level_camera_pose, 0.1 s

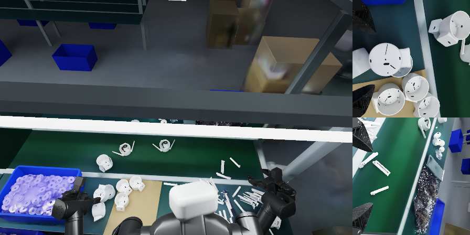R 515 1113 468, -30 59 75, 92 -3 39, 92. L -493 1229 347, 21 89 40, 95 -9 -29, 92. Camera 1383, 2 77 63, 100 -2 0
R629778367470559575592497539092 L377807337521589540595491471092

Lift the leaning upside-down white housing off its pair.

L378812339520589540596491473092
